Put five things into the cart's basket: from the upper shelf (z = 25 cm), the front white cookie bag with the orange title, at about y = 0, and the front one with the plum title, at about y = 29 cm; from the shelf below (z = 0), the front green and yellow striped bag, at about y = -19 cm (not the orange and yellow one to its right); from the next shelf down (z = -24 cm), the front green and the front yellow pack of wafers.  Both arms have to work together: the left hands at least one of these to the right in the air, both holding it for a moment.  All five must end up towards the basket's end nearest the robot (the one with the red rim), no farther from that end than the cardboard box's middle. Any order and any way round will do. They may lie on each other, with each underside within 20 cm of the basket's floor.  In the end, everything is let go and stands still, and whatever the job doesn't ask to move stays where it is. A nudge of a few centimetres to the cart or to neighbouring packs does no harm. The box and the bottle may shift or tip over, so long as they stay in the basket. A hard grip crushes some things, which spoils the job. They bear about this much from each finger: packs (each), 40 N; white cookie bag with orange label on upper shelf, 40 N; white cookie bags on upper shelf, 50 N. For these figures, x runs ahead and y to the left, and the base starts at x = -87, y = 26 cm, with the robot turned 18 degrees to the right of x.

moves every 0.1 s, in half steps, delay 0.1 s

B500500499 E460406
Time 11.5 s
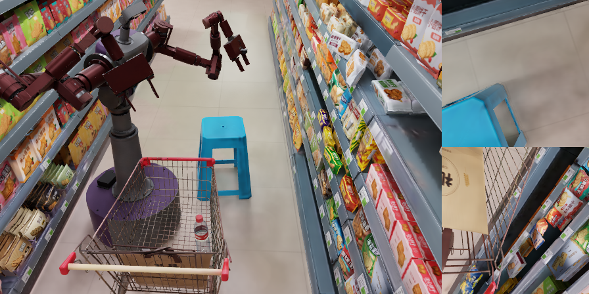C534 R436673578546587482582466546092e343642532 L538712756546587482467498406092e496725813 E499550

L499498496 E460406
L500498496 E483448
E499489
hold
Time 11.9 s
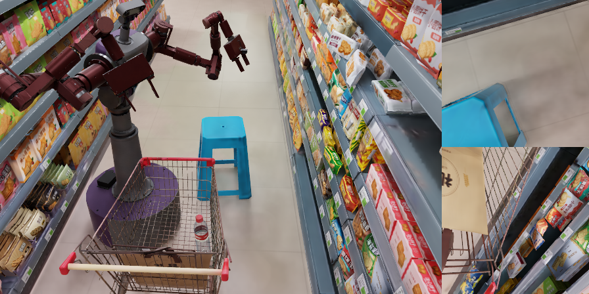C534 R436673578546587483582466546092e343642532 L538712756546587482467498406092e496725813 E492534

hold
B505500502
B510500504
B515500506
B518500507
B519500508
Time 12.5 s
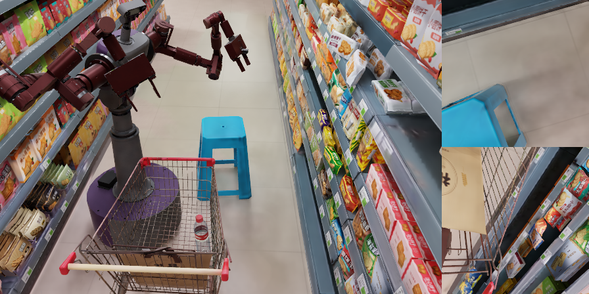C534 R438673577546587483582466547092e345642531 L539712756546587483468498405092e497725812 E492534

B519500508
B519499508
B519499508
B519499508
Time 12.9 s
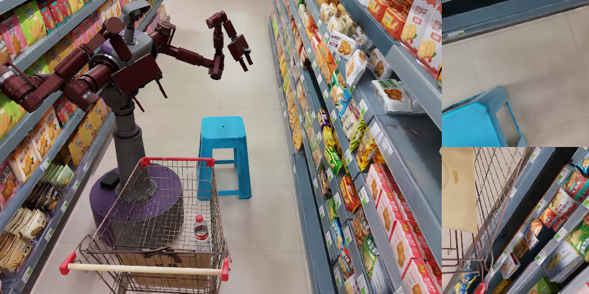C534 R445673577546587483581466548092e352642529 L543712757547587483469498405092e500725813 E492534

B520500508
B520500508
B520500508
B519500508
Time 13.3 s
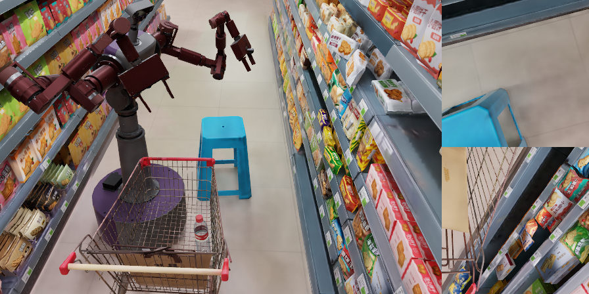C534 R451673576546587484580466549092e360642527 L547712758547587484470498404092e503725813 E492534

B519500509
B519500509
B519500508
B520500508
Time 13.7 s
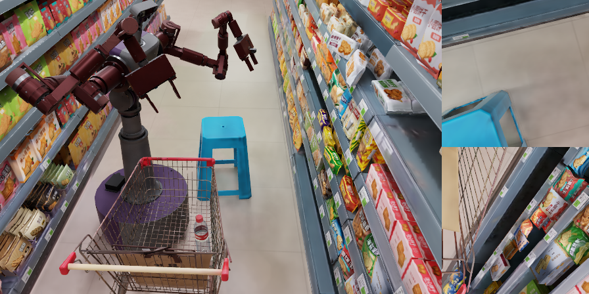C534 R457673575546587485580466550092e366642525 L550712759547587485472498404092e505725813 E492534

B520500508
B520500508
B519501508
B519501508
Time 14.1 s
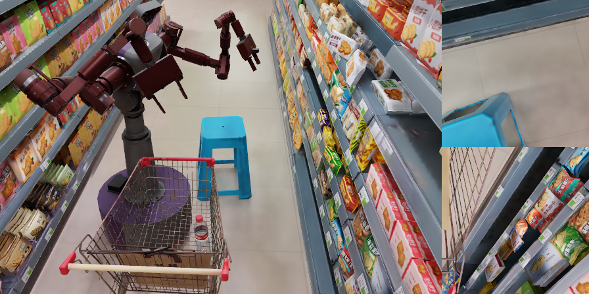C534 R464673575547587485579466551092e374642523 L554712760547587485473498404092e509725813 E492534

B519501509
B519501509
B520501508
B520501508
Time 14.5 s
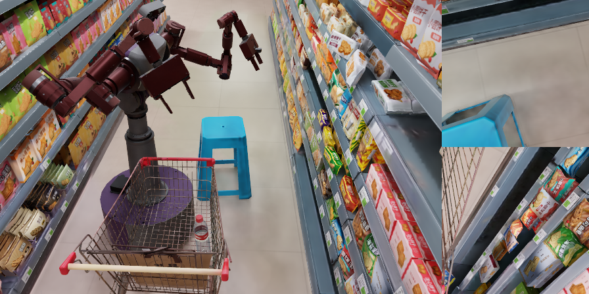C534 R470673575547587486578466552092e381642522 L557712761548587486475498403092e511725814 E492534

B520501508
B520501508
B519501508
B519501508
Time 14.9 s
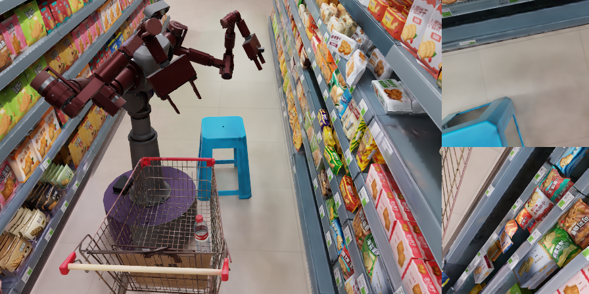C534 R477673574547587487577466554092e389642520 L562712762548587487476498403092e514725814 E492534

B519501508
B519501509
B520501509
B520501508
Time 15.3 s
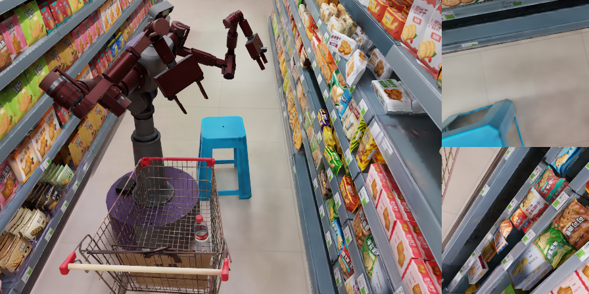C534 R484673574547587488576466555092e396642519 L565712763548587488478498403092e517725815 E492534

B520501508
B520501508
B519501508
B519501508
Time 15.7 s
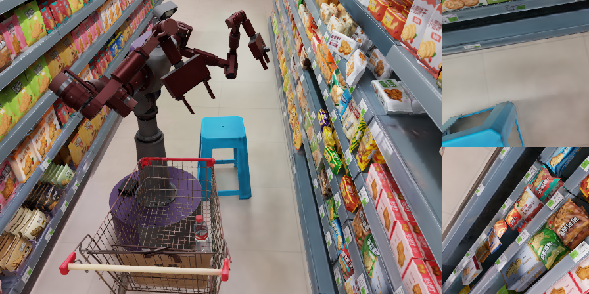C534 R490673574547587488576466556092e403642518 L568712764548587488479498402092e520725815 E492534

B519501508
B519501509
B520501509
B520501508
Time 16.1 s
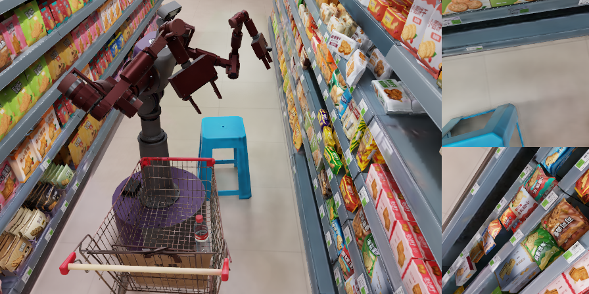C534 R497673575548587489575466557092e411642516 L572712766548587489481498402092e523725816 E492534

B520501508
B520501508
B519501508
B519501508
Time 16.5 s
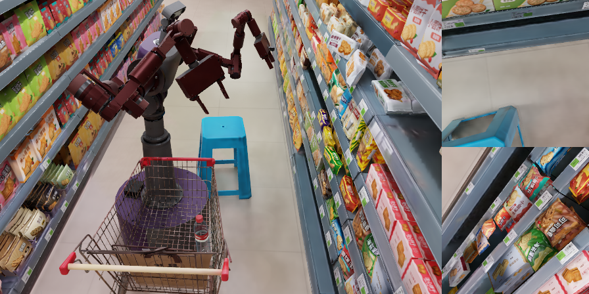C534 R503673575548587490574466558092e418642516 L576712767548587490482498402092e526725816 E492534

B519501508
B520500508
B520500508
B520500509
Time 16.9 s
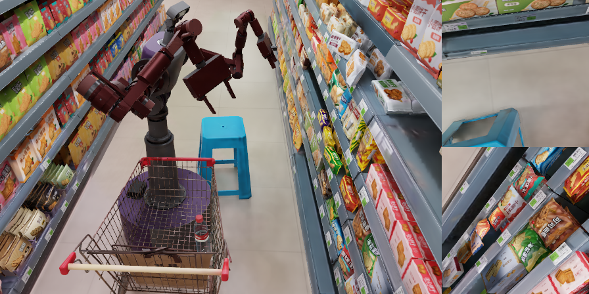C534 R510673575548587490573466559092e426642515 L580712769549587490484498401092e529725817 E492534

B520501508
B520501508
B519501509
B519501508
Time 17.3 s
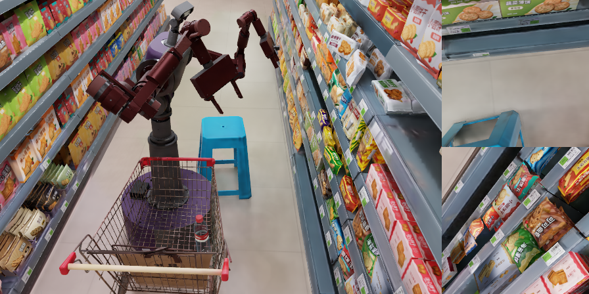C534 R517673576548587491572466561092e433642514 L583712770549587491485498401092e532725818 E492534

B519501508
B520501508
B520501508
B520501508
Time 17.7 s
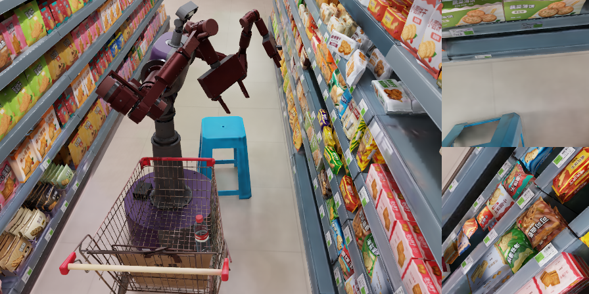C534 R522673576548587492571466562092e440642513 L586712771549587492487498401092e534725818 E492534

B520501509
B520501509
B520501508
B520501508
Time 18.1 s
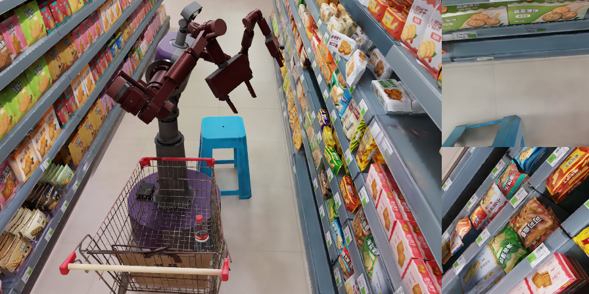C534 R530673577548587493570466563092e448642512 L590712773549587493488498401092e537725819 E492534

B519501508
B519501508
B519501508
B520501508
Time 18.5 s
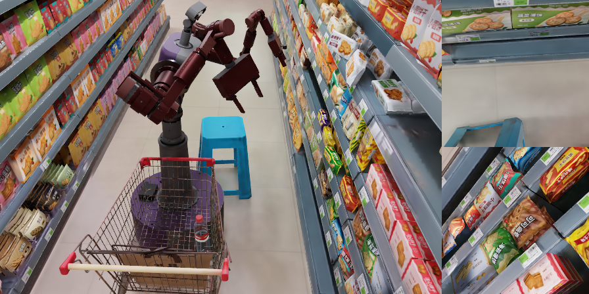C534 R536673578548587493569466564092e456642512 L594712775549587493490498401092e540725820 E492534

B520501509
B520501509
B515501506
B510501504
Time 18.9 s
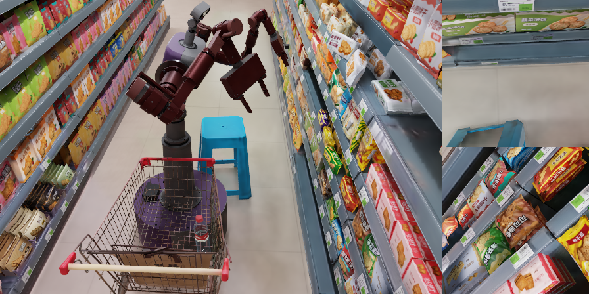C534 R543673579549587494568466565092e463642512 L597712777549587494491498400092e543725821 E492534

B505501502
hold
hold
hold
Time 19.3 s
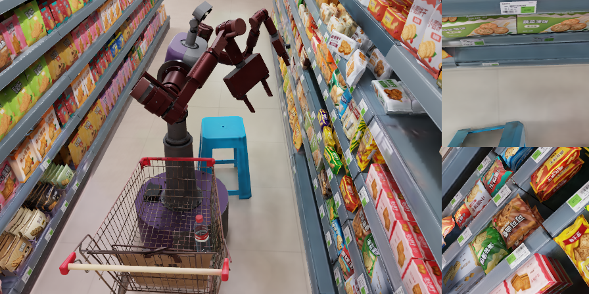C534 R545673579549587494568466565092e466642512 L599712777549587494492498400092e544725822 E492534

R516506500497496497500
R533514500492494494500
R548522501489492490500
R556528503487488489500
R577536504482484484500
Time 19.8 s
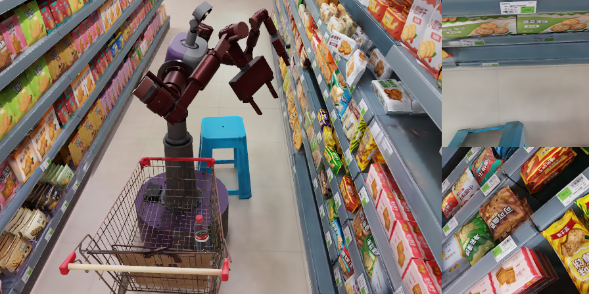C534 R552676579554584492562466571092e468642512 L599712777549587494492498400092e544725822 E492534

R594542504479480480500e520494507
R606550504476478477494e525496509
R614554504473476474494
R617558507471474472487
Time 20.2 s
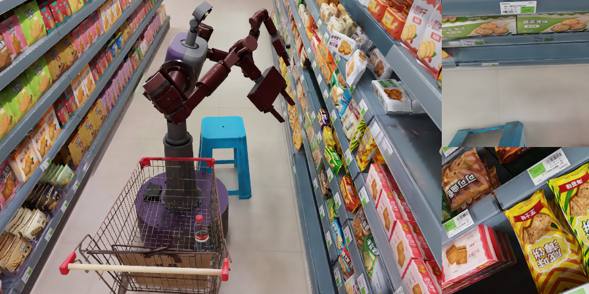C534 R573685580568572488546471584088e473642513 L599712777549587494492498400092e544725822 E492534

R615560508471472472487
R613562508470468470487
R613564508472466468487e534520504
R599560509475466471490e532520505
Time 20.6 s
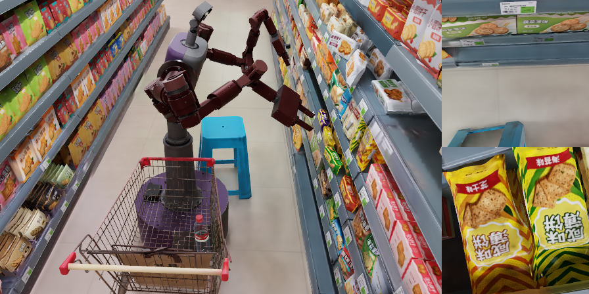C534 R598697581585552492520483597069e481647514 L599712777549587494492498400092e544725822 E492534

R586554508476468475495
R565540505481476482500
R548532505487482487500
R525516502492492492500
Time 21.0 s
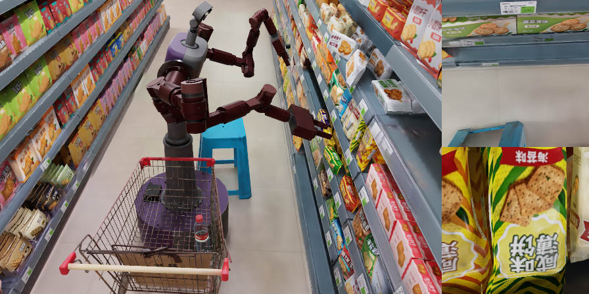C534 R615707583593536503498497600063e487652514 L599712777549587494492498400092e544725822 E492534

R506508501
hold
hold
hold
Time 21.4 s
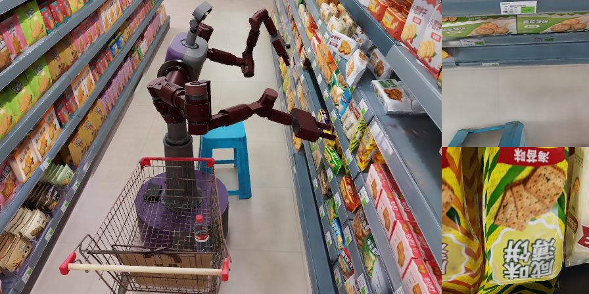C534 R617708583594534504496500600063e488653514 L599712777549587494492498400092e544725822 E492534

R520510506500500500529
R542522511500500502529
R561532516500498502511
R575536519
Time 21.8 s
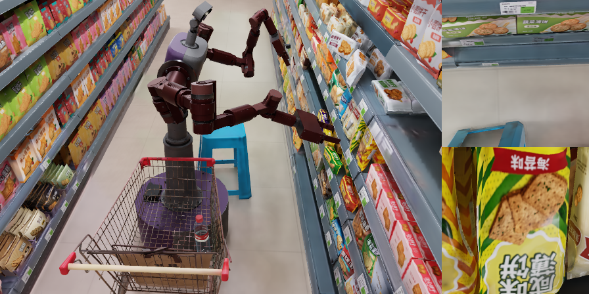C534 R623711584594535504496500600092e494654517 L599712777549587494492498400092e544725822 E492534

R572528516
R562518510
R553508506
R547504505
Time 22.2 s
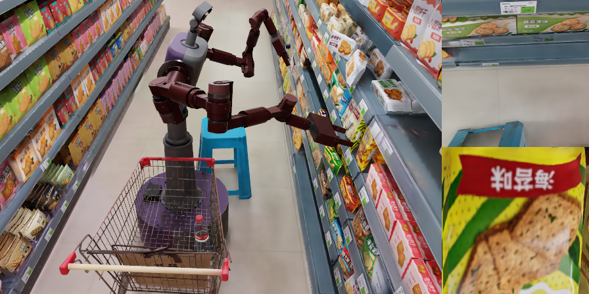C534 R637716586594535505495500600092e505656523 L599712777549587494492498400092e544725822 E492534

R545500506
R543500506
R539500507
R539500507
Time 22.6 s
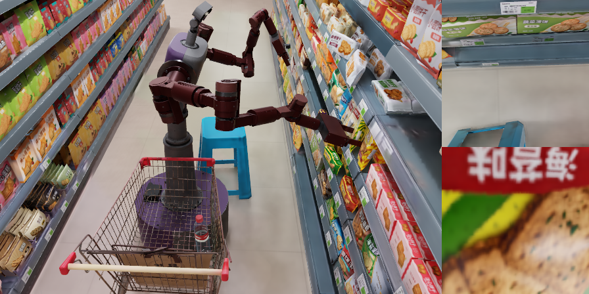C534 R647716587594535505495500600092e511657527 L599712777549587494492498400092e544725822 E492534

R537500508500500500495
R532500507500500500495
R517500504500500500493
R505500503500500500493
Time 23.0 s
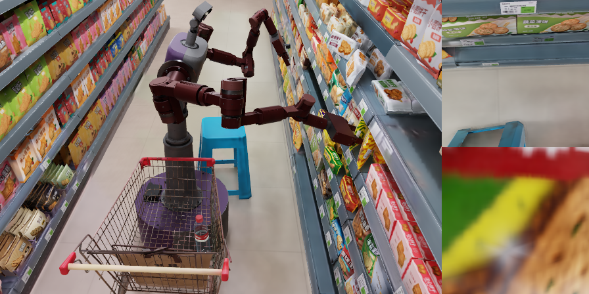C534 R654716588594534504495500600087e515657531 L599712777549587494492498400092e544725822 E492534

R500498502500500500493
R500498500500500500493
R500498500500500500493
R500500500500500500493
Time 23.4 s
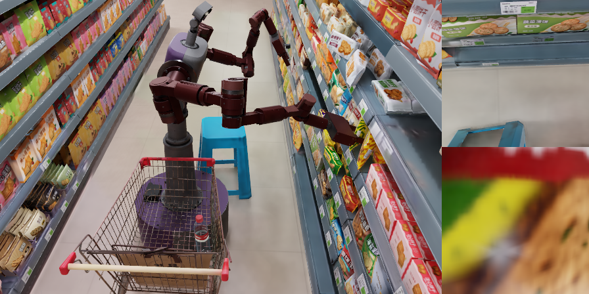C534 R654716588594535505495500600078e515657531 L599712777549587494492498400092e544725822 E492534

R500500500500500500493
R500500500500500500493
R500498500500500500493
R500498500500500500495
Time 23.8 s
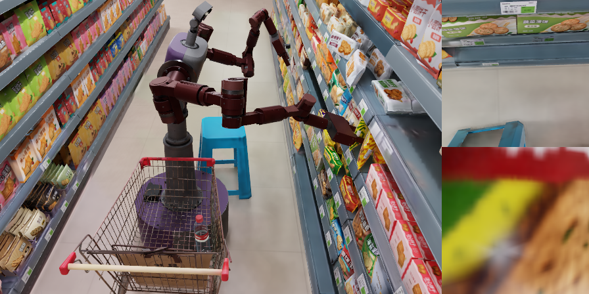C534 R654716588594535505495500600074e515657531 L599712777549587494492498400092e544725822 E492534

R484496500502500500494
R467492502500500500504
R449492502
R436494501
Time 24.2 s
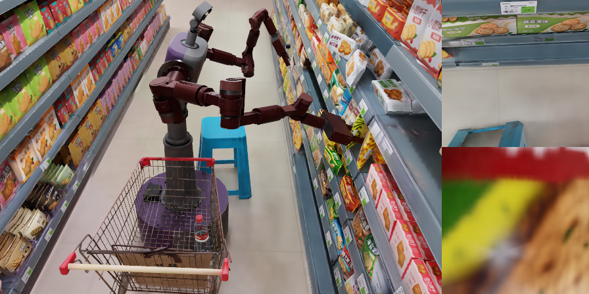C534 R649716590593535505494500600073e513657529 L599712777549587494492498400092e544725822 E492534

R414498500
R397498500
R382498495501506506500
R372498489501510514500
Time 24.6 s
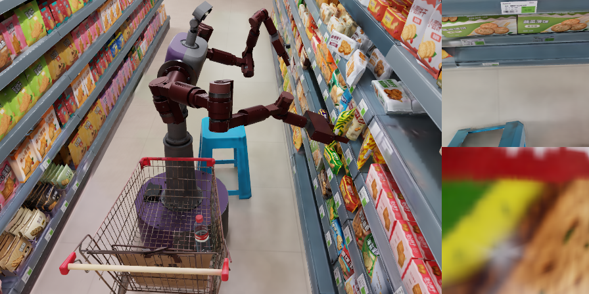C534 R630716591593536505495499600073e503655522 L599712778549587494492498400092e544725822 E492534

R369498484502516526500
R370498479504522534500
R369498478503526538500
R369498478503528540500
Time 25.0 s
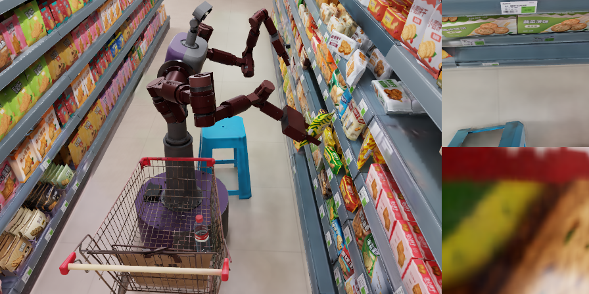C534 R602717587583555493510498600073e492647518 L599712778549587494492498400092e544725822 E492534

R370498479504528542500
R370500479504528544500e477452514
R370502479502530545500e481454515
R368502480503532547500
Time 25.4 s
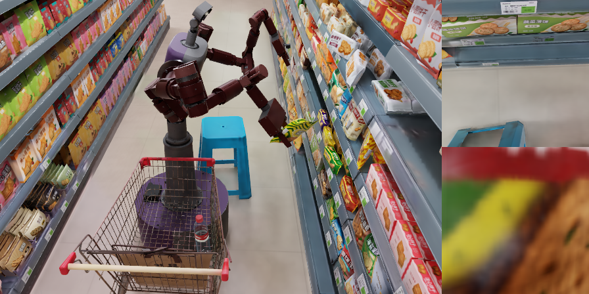C534 R573718582558579480531502595073e486639519 L599712777549587494492498400092e544725822 E492534

R367506478505532548500
R369508478505530548500
R369510478503530549500
R369512478503532549500e487496497
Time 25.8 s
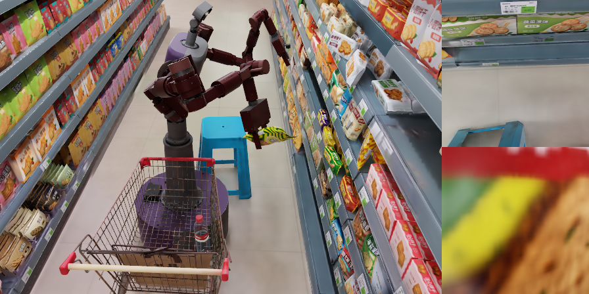C534 R545719577521594473550514586073e484636520 L599712777549587494492498400092e544725822 E492534

R369516478505530548500e481502490
R369518478505530546500
R369524478505530546500
R369528478507528546500
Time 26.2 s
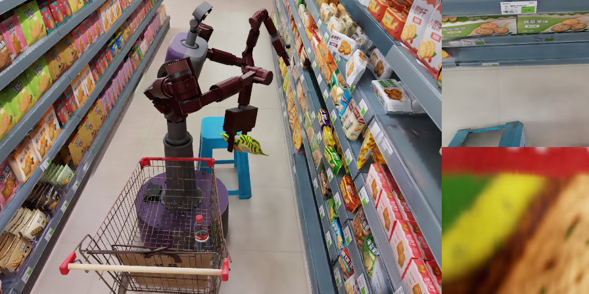C534 R521722573486596475560528575073e481637518 L599712777549587494492498400092e544725822 E492534

R373536477506526542500
R375542476505524540500
R379550475507524537500
R381558477506522535500
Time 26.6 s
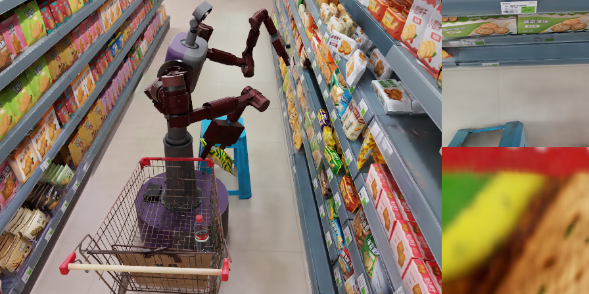C534 R494729568453587485562545564073e474645512 L599712778549587494492498400092e544725822 E492534

R388570477507518531500e445544474
R394578478506516527500
R404586477507512523500
R409592480508510519500
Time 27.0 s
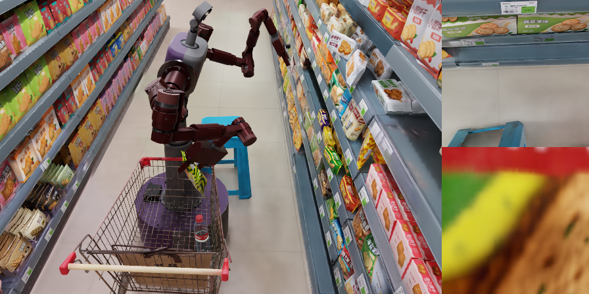C534 R470744563433574496559556558073e462655506 L599712778549587494492498400092e544725822 E492534

R416600483509506512500
R424606483512500505500
R431612488512494497500
R436614490512490491500
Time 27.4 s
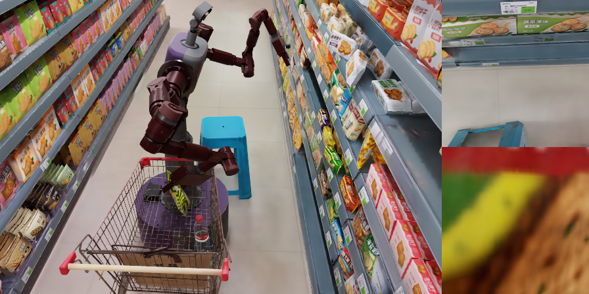C534 R453765559427568504556556561073e456662503 L599712778549587494492498400092e544725822 E492534

R441618495516480482500
R445620501518474473500
R452618505520468464500
R457616510521464458500
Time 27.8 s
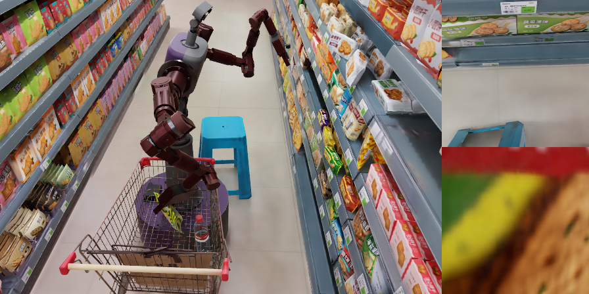C534 R441794558440580502552537577073e458666503 L599712777549587494492498400092e544725822 E492534

R464612513521466458500
R468608514519468460500
R474608512515474468500
R479608513512476474500
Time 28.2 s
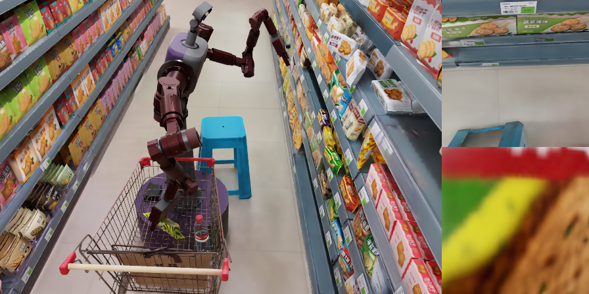C534 R435818560467594503540512591073e463674503 L599712777549587494492498400092e544725822 E492534

R482604510510482483500
R484600510508488490500
R489578507503494495500
R493558506
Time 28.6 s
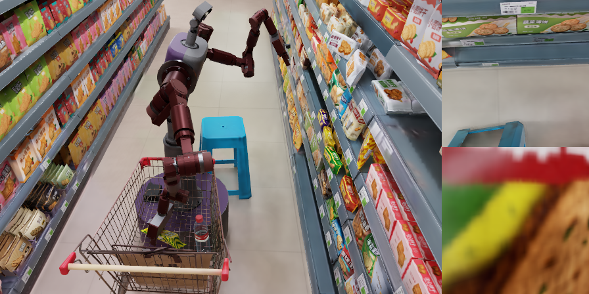C534 R433840561478597505531502595073e471692505 L599712777549587494492498400092e544725822 E492534

R497530503502498500520
R498508500501498498520
R500500500500500498508
hold
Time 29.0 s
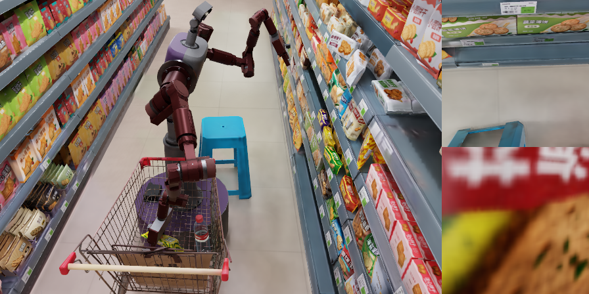C534 R432845562479598506529501596092e473699506 L599712777549587494492498400092e544725822 E492534

hold
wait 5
R504482499 L504504491500508498500
R508464498 L508512480499516496500
R512446497 L510518473496520493500e474508537
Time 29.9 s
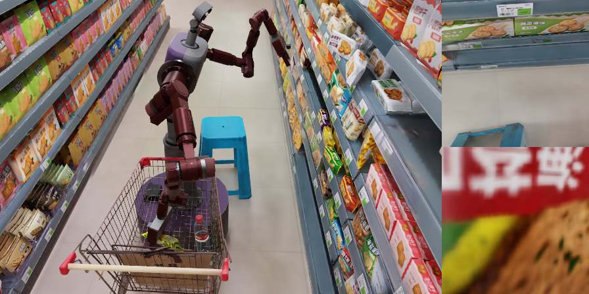C534 R432843562479598506529501596092e472696506 L599712776550586492487498401092e543726822 E492534

R512432497 L511520471496524493500e469508542
R516416498504502499500 L514528466498530490500
R521404501505502497500 L518532455495536489500
R524420507511504493500 L521540442494542485500
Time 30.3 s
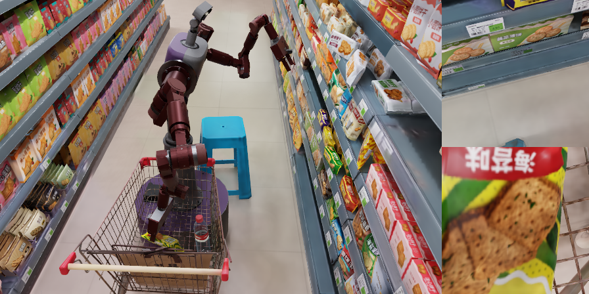C534 R434830561478597507528500596092e467683503 L602716769552583481470497405092e538729827 E492534

R524438513517504492500 L525546432493548481500
R536454520524506490500 L527556422494552475494
R546464528532508488500e587442512 L529560415493554471494
R555460532536508489494 L527568409496552468487
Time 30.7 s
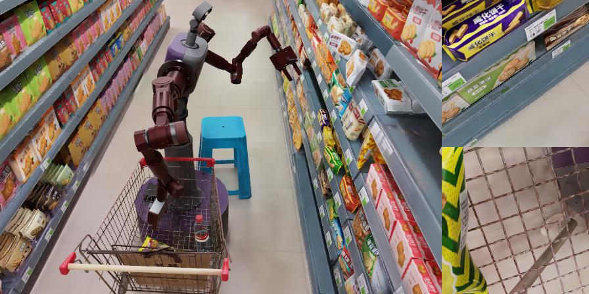C534 R438814567485596524532482593092e457663504 L609726752554571455434503425088e527740829 E492534

R561452541543510490494 L528568405499548463487
R570434545542514496487 L526568403501544461487
R575418548540516503487 L526566403503540460487
R579406547532518505487e610454581 L522560412503532462491e471538464
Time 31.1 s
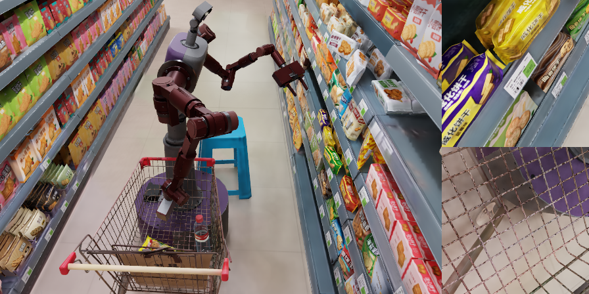C534 R453802576494585553540454579079e495657515 L615740732553556436416527453069e516750826 E492534

R578400543527518508487e573434575 L520554421502526465495e477532464
R581396540525518511490 L517544432503520469500
R583396538521516511495 L515540441504516472500
R583398538519516512500 L511532452503512477500
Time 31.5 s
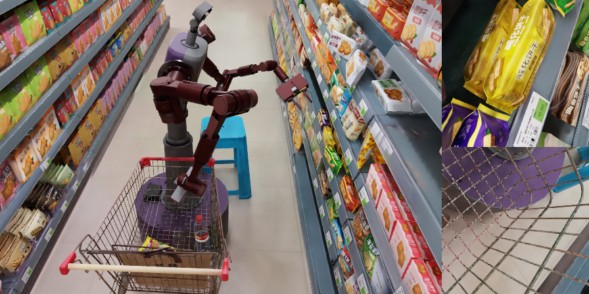C534 R469784584498573568553443563064e513647530 L619750719554546429418547468062e512756821 E492534

R585400538519518510500e516422576 L509528461502508481500
R589404537519518510500e504424571 L505514478502504489500
R593406536519518510500 L503504493
R601418536519516510500
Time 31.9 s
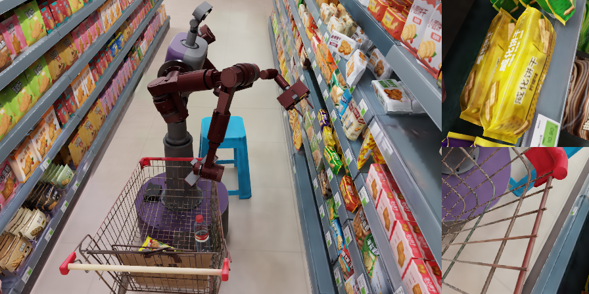C534 R489760594503560580568440543063e518630548 L621755711554540426423559475062e510758817 E492534

R609426536520516508500
R619450534519514504500e491474525
R627472532517514502500e493492504
R633490530514514499500
